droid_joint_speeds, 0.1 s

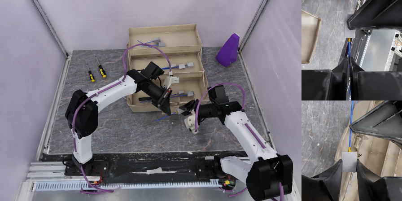R joints 13 63 44 -41 -52 -110, 230 -132 168, 11 84 -53, 62 36 70, 24. L joints -43 111 92 -43 48 -6, 224 -74 169, -27 -76 -59, -63 -32 71, 1. Camera -166 -18 943, 50 3 -86, 2 -100 -2

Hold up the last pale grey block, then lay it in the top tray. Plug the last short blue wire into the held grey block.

[0.00, 0.00, 0.00, 0.00, 0.00, -0.01, 1.00, 0.01, -0.02, -0.02, 0.00, 0.00, 0.01, 1.00]
